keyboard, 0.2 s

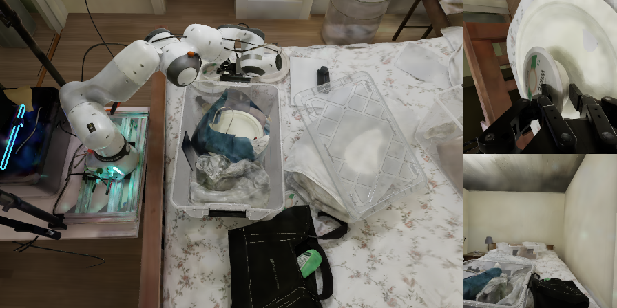R -56 1137 1020, -74 58 34, 51 81 -28, 34. Camera 1196, 0 89 45, 100 0 0

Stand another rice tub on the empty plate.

> f1 x34
